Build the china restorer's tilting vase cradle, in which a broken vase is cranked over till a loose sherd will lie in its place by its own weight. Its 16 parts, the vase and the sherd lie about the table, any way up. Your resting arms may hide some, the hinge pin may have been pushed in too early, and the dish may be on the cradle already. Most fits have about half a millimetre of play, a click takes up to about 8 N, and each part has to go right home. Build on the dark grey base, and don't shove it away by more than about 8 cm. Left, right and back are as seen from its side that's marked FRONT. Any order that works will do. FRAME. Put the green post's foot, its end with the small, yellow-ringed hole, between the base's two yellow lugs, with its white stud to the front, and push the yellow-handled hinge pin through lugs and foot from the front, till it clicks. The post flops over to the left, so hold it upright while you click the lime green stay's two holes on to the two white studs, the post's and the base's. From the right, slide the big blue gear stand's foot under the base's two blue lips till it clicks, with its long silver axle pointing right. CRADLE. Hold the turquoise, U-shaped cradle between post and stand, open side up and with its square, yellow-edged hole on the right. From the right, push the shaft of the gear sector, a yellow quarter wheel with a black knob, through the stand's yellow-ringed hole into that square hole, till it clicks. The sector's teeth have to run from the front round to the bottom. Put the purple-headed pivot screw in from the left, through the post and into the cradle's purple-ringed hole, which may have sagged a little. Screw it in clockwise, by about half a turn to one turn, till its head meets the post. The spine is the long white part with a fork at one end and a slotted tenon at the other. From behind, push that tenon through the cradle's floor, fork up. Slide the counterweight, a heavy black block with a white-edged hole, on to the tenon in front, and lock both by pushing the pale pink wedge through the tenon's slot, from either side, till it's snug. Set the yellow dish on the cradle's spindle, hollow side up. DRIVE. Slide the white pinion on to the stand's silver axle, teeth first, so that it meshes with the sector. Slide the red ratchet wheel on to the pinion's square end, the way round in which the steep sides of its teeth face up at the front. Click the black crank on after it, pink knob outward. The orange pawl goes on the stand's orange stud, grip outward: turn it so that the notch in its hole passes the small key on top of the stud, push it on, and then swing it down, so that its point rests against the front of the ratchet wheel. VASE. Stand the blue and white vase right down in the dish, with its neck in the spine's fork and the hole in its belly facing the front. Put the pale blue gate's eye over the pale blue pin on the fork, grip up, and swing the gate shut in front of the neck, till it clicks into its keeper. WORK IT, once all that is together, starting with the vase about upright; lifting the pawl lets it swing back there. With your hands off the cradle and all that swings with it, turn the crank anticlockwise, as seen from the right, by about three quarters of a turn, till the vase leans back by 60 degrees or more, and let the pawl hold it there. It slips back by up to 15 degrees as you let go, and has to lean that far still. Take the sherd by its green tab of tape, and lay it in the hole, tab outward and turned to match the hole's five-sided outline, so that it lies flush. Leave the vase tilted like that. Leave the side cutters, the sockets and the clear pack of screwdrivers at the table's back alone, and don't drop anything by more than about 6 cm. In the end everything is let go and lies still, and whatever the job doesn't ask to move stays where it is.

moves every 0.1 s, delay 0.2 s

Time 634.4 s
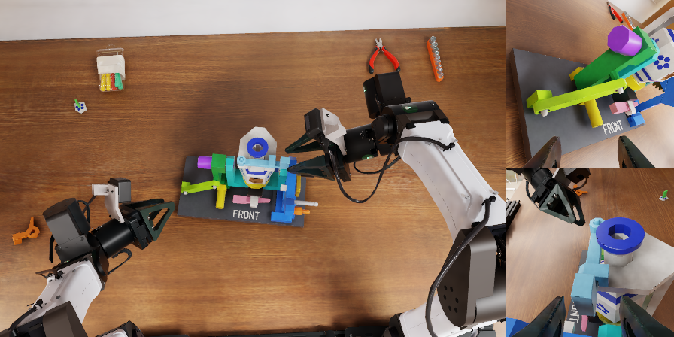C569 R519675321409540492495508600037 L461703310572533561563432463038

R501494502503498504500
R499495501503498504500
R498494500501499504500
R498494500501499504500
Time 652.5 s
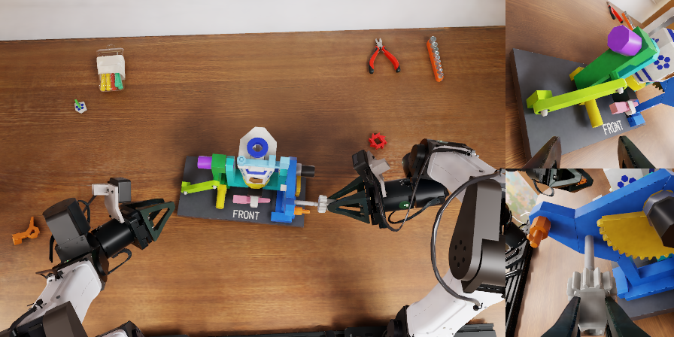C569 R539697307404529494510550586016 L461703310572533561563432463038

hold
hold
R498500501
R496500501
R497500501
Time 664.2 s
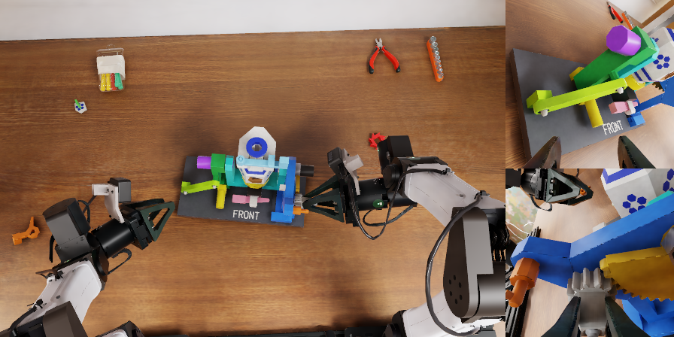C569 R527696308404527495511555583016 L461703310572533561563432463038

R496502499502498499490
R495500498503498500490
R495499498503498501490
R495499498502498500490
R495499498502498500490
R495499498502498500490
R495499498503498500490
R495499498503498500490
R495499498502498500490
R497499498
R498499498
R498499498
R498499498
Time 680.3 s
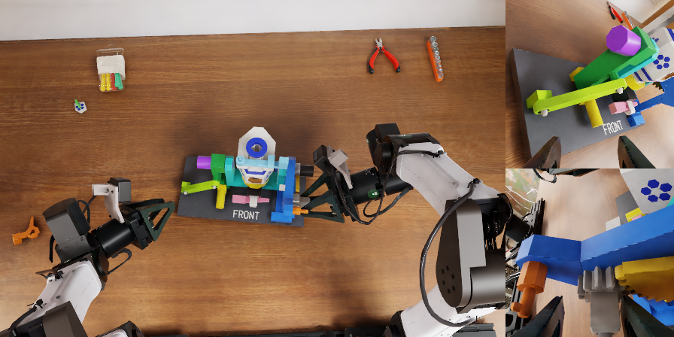C569 R526696306410540481508557582038 L461703310572533561563432463038

R517499507504501498500
R520503507504501496500
R521504506503501495500
R522505506503502494500
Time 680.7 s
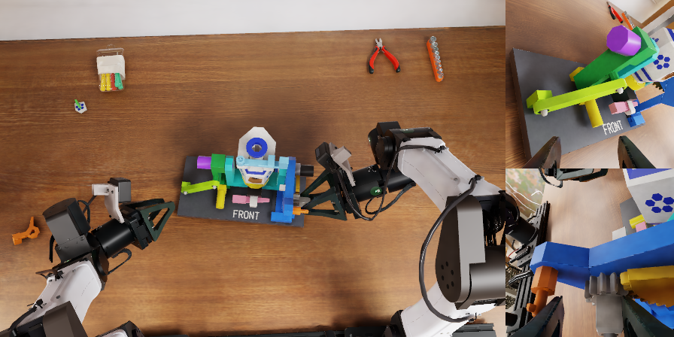C569 R526693306409538480505557582038 L461703310572533561563432463038

R520508504502501494500
R518511503502501493500
R516513503502500492500
R516514503501501492500
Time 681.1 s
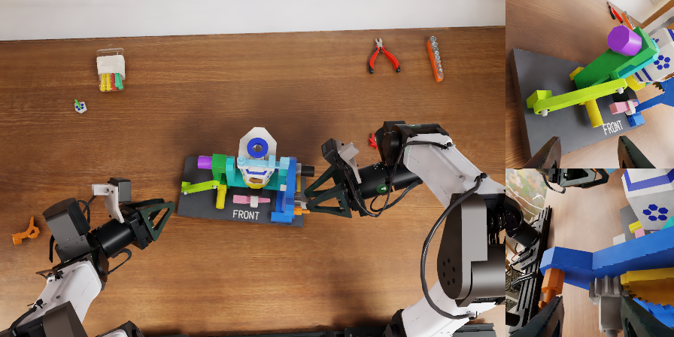C569 R528691307408536481505556583038 L461703310572533561563432463038

R516514503501501492500
R516514503501501492500
R514514501501500492500
R510512499500499492500
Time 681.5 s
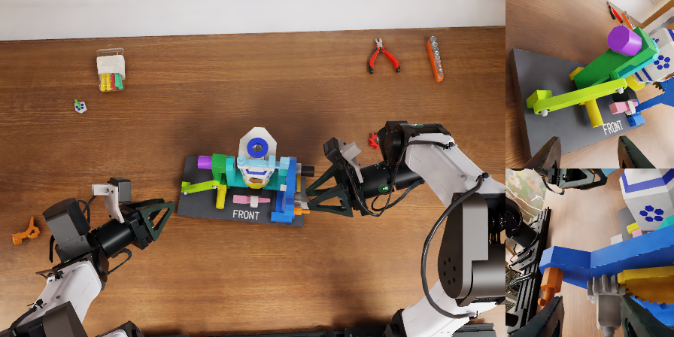C569 R529691308408536483506555583038 L461703310572533561563432463038

R506510498500498494500
R504507498500498495500
R502504499
hold
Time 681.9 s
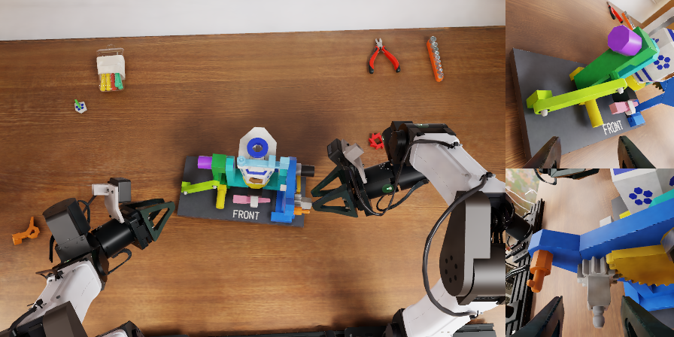C569 R532694308410540482508555583038 L461703310572533561563432463038

hold
hold
R500498501
hold
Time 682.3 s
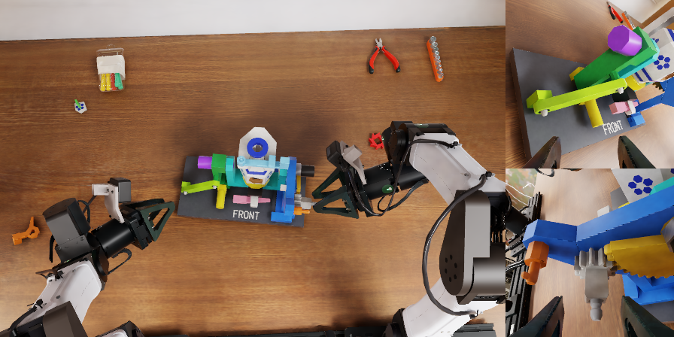C569 R532695307411543481509555583038 L461703310572533561563432463038

hold
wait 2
R511498507496502497514
R522496514492504494514
R525502519488505489507
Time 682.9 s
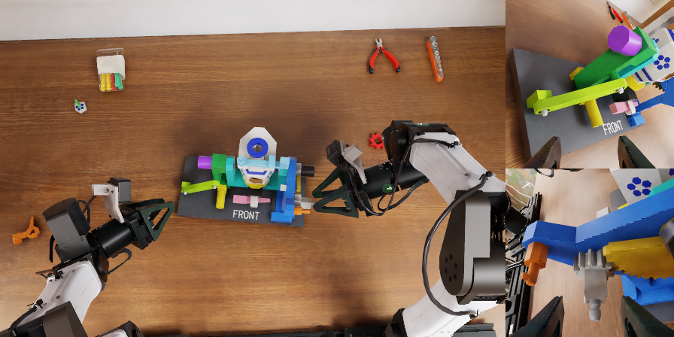C569 R533694308412543482509555583042 L461703310572533561563432463038

R521509518485505485500
R517513515481506483500
R516514514479508482500
R517514514478510481500
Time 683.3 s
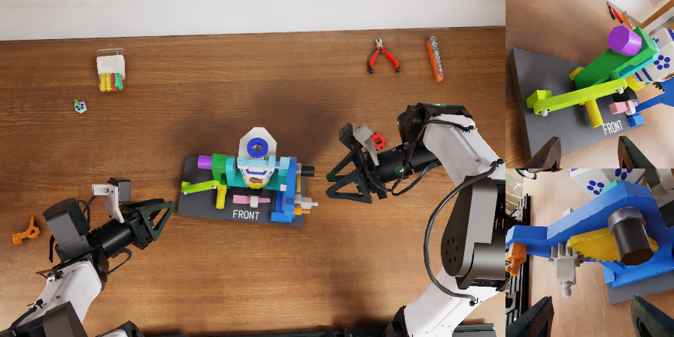C569 R539693316415550483519560577052 L461703310572533561563432463038

R518514514478512481500
R518514514478513481500
R518515514479514481500
R518515514479515481500
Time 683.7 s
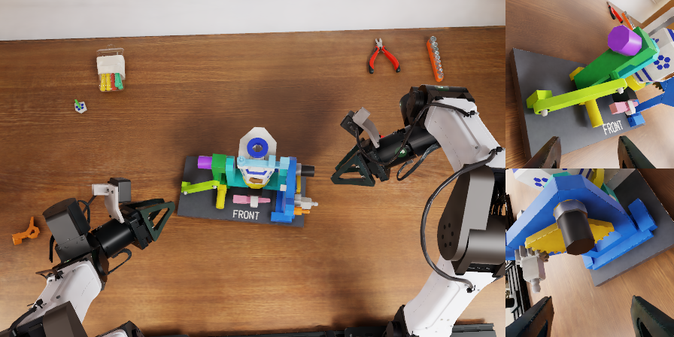C569 R544696323423561481537567564052 L461703310572533561563432463038

R519514514480516481500
R519514515481517481500
R519514515482517480500
R520514515482518481500
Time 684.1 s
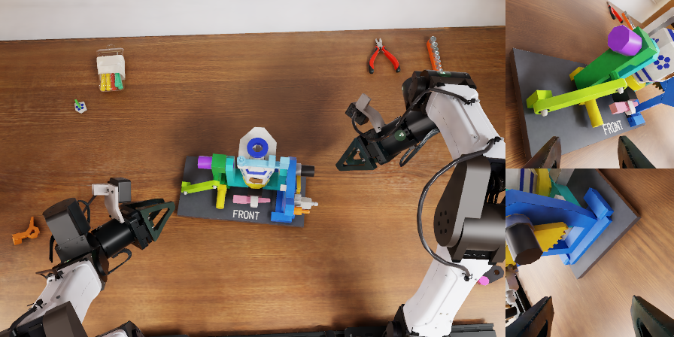C569 R549699330432571482557567547052 L461703310572533561563432463038

R520513514483519481500
R520513514484520481500
R520513514485521481500
R521513514486521481500
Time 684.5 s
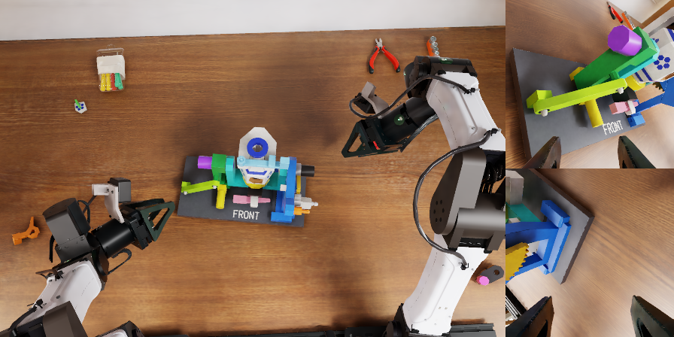C569 R554702337442580483575560527052 L461703310572533561563432463038

R521513514486522482500
R521512514487522482500
R522512513488523482500
R522512513489523482500
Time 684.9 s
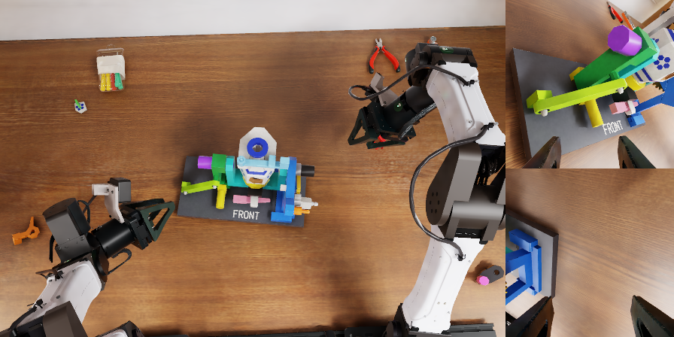C569 R559705343453587486587548506052 L461703310572533561563432463038

R522512513490524482500
R523512513491524483500
R524511512491525483500
R524511512492525483500
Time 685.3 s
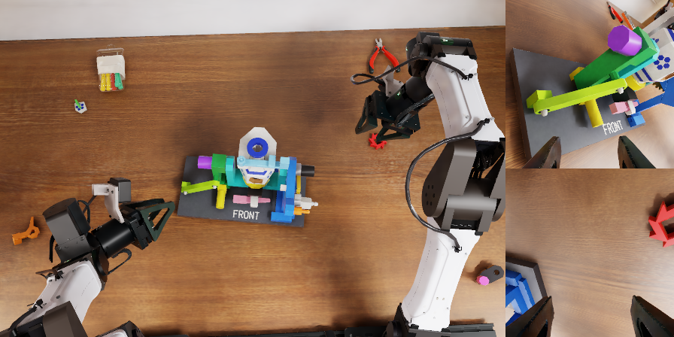C569 R565707350464593489593534484052 L461703310572533561563432463038

R523511512493525483500
R522511510494524483500
R521511508494523485500
R518510506495519487500
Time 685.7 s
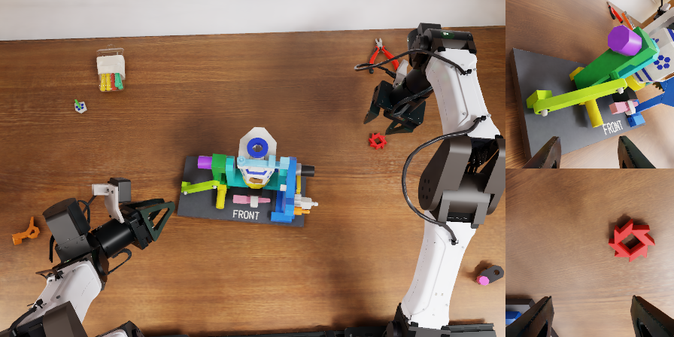C569 R571708356475597492590520461052 L461703310572533561563432463038

R513512501495515490500
R509514496494511492500
R507515494494509493500
R506517493494507494500
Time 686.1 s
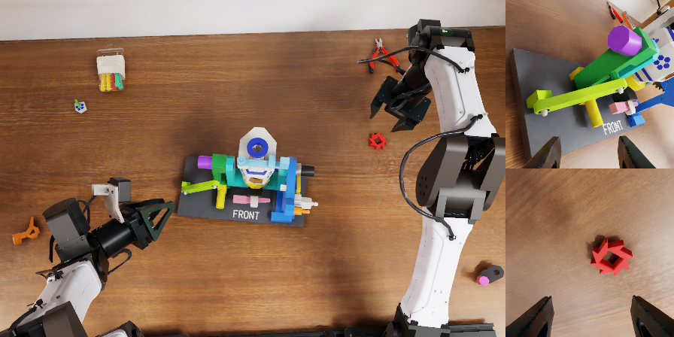C569 R574710358483598493583510446052 L461703310572533561563432463038

R505518493494506494500
R505520492494506494500
R504520491493505495500
R503518490493503496500
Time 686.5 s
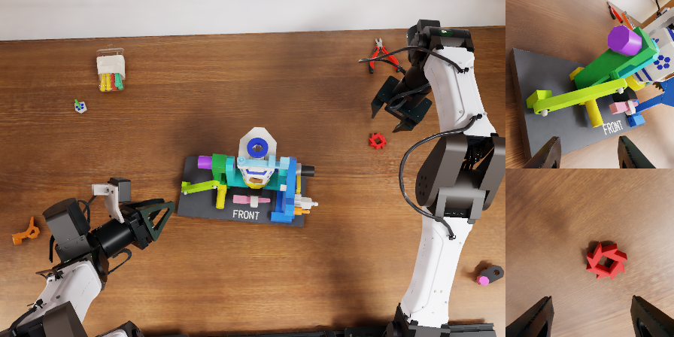C569 R576711359486599493580507440052 L461703310572533561563432463038

R503515490494502496500
R503513491495501497500
R502512491495501497500
R502511492495501497500
